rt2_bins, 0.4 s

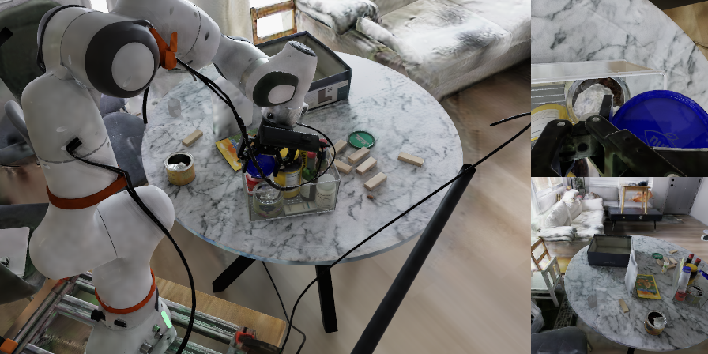R 404 -137 177, -26 21 -94, -46 83 31, 76. Camera -408 -471 1058, 65 25 -71, 36 -93 -1

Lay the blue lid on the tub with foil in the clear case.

0 128 126 128 128 130 128 75
